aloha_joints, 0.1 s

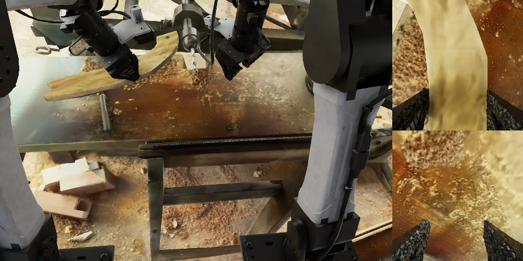R joints 8 117 94 -59 2 -29, 416 -164 82, 13 -2 -99, 59 -80 9, 60. L joints -9 115 88 -48 18 51, 422 98 87, 19 -35 -92, -89 -45 -2, 61. Camera -84 1 549, 57 -9 -82, -8 -100 5
[-0.162, 2.002, 1.532, -0.833, 0.314, 0.889, 0.65, 0.147, 2.045, 1.643, -1.036, 0.041, -0.503, 0.64]

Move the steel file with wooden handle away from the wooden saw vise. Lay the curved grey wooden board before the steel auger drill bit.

[-0.240, 1.995, 1.534, -0.853, 0.351, 0.929, 0.52, 0.059, 2.049, 1.708, -1.127, 0.001, -0.663, 0.63]
